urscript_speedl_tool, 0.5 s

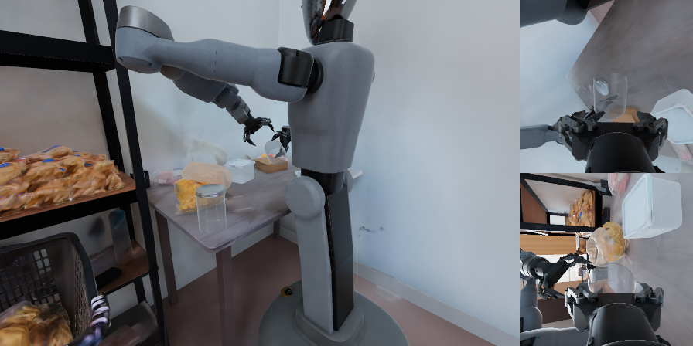R 66 218 1086, -60 31 -74, 20 95 24, 91. L 25 162 1036, 52 65 56, -80 60 4, 103. Camera 397, 0 30 95, 100 0 0

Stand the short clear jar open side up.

speedl(in_tool([-0.001, 0.001, 0.001, -0.01, 0.00, 0.00]), a=5) # right
rq_move(95) # right
speedl(in_tool([0.039, -0.001, 0.083, -0.02, -0.02, 0.00]), a=5) # left
rq_move(0) # left
